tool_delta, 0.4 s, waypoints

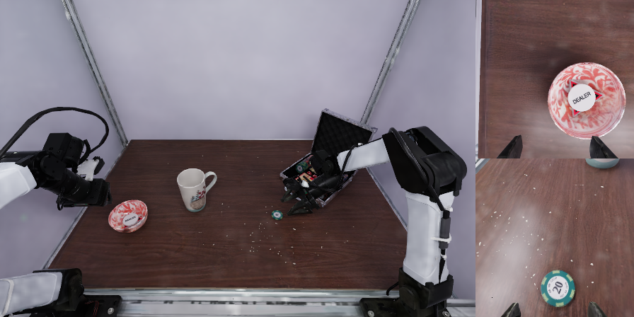R 170 604 483, -80 58 -18, -20 3 98, 58. L -400 501 420, -1 91 41, 100 0 3, 57. Camera 652, 0 63 77, 100 0 0

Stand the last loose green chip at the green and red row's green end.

R507508512497500499501 L500500500500500500499
